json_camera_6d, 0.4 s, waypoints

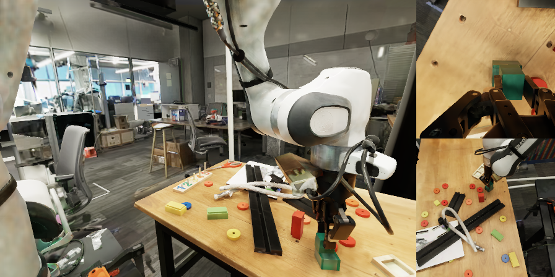R 252 214 441, 2 97 23, 10 -23 97, 24. Camera 375, -3 -98 -22
{"arm": {"position": [0.252, 0.214, 0.441], "rotation": [-0.995, -0.003, 0.103, 0.101, -0.233, 0.967], "gripper": 0.024}}

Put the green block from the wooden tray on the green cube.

{"arm": {"position": [0.258, 0.217, 0.442], "rotation": [-0.993, -0.002, 0.120, 0.117, -0.223, 0.968], "gripper": 0.000}}
